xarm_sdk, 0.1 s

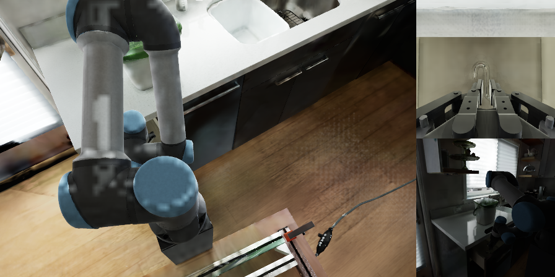R 389 37 -98, 27 4 -96, 13 -99 0, 12. Camera -204 0 849, 47 -20 -86, -41 -91 -1
arm.set_servo_cartesian([389.2, 37.3, -98.1, -179.8, -15.7, 7.5])
arm.set_gripper_position(116)

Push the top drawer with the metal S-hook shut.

arm.set_servo_cartesian([386.9, 36.3, -78.0, -179.8, -15.8, 7.4])
arm.set_gripper_position(115)
